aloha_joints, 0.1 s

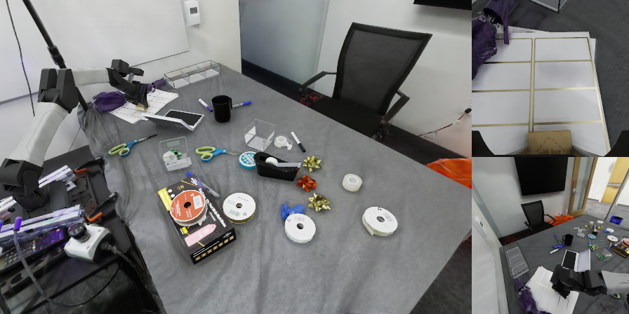R joints 44 156 135 -30 9 10, 469 427 28, 56 33 -76, 52 -86 1, 50. Camera 273 -728 608, 40 62 -67, 81 -58 -5
[0.767, 2.716, 2.363, -0.522, 0.151, 0.167, 0.67]

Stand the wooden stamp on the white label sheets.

[0.774, 2.726, 2.369, -0.499, 0.158, 0.182, 1.00]
